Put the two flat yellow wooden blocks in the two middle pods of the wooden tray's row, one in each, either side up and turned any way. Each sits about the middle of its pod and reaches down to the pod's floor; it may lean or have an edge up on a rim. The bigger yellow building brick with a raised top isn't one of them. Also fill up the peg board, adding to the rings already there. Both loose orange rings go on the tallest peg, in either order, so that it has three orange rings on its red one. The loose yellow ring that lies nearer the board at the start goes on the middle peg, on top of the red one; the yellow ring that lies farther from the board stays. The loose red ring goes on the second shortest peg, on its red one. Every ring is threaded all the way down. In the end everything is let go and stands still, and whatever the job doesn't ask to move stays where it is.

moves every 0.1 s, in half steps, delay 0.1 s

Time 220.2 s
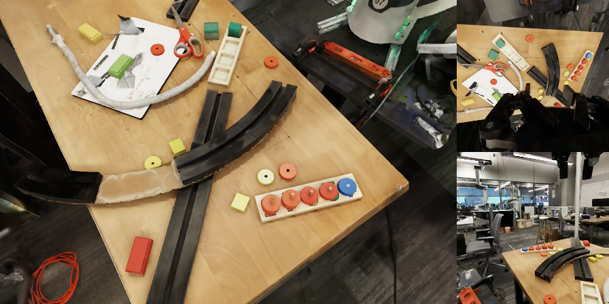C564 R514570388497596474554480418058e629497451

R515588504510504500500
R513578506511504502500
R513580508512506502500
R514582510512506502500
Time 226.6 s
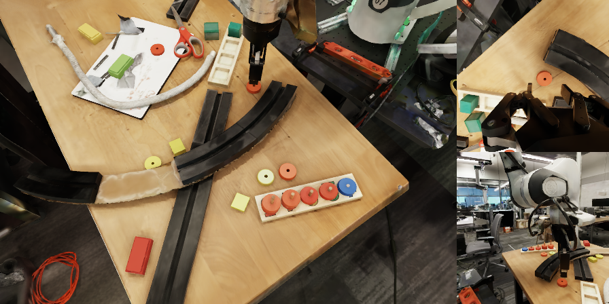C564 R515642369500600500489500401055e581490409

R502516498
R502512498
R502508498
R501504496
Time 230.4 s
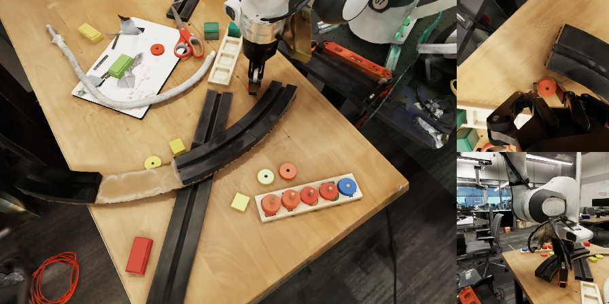C564 R515652369500600500487500401036e572495402

R500500502500498500464
R500500502500500500464
hold
hold
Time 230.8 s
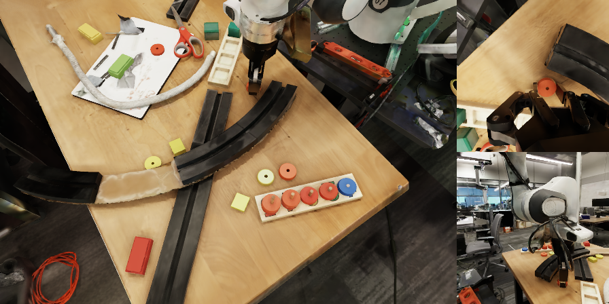C564 R515652369500600500488500401036e572494402

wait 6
R502492500
R502484500
R502460500
R502438500
R504404497502494498490
R507376495502490498490
R509358468502486498490
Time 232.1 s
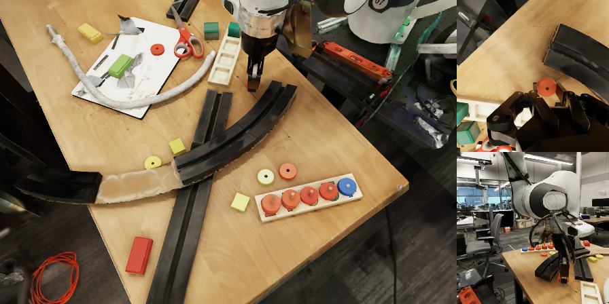C564 R514647368500600499489499401036e576493405

R511352444502484500490
R516382422502484500490
R518416412504484499490
R518448410506488499490
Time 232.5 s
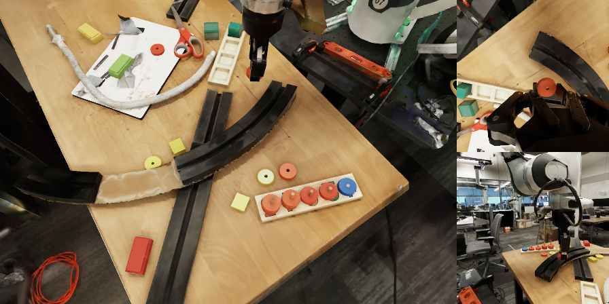C564 R514629359499600498496498400036e587488412

R514472437506494497490
R510484434506494497490
R505492428506494497490
R504496412508494497490
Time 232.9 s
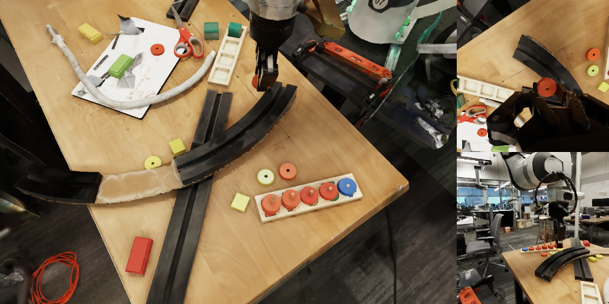C564 R516624348499600497503497400036e589488411

R504498426508498497490
R504500422508496497490
R503500420508496497490
R502498411508494497490
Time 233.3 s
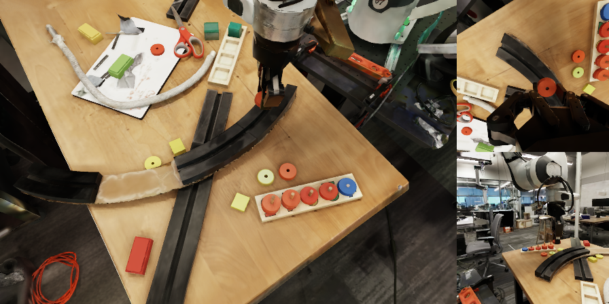C564 R517624336499600497507497400036e585490406

R501498429508496497490
R502498425508496499490
R501498421508496499490
R502498409508494499490
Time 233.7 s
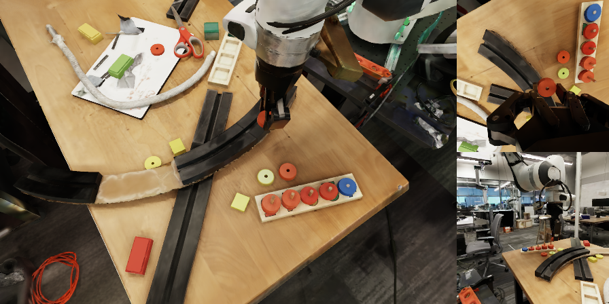C564 R518624325500600497511497401036e582492400

R499498429508496499490
R498500425508496501490
R496500424508496501490
R497500419508494501490
